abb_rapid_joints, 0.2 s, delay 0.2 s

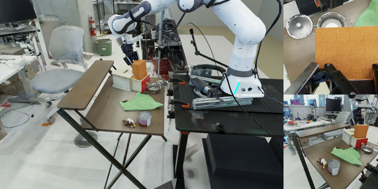R joints -13 53 -3 -70 5 93 4, 593 -145 162, -47 18 -86, 34 94 0, 54. Camera 382 1009 675, 13 -84 -53, -99 -15 0
MoveAbsJ [-13.0,53.1,-3.0,-69.6,4.6,93.2,4.2], vmax, fine, tool0;
g_MoveTo 54.1;

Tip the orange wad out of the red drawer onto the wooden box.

MoveAbsJ [-12.4,46.1,-3.4,-75.6,4.1,95.7,4.4], vmax, fine, tool0;
g_MoveTo 16.5;
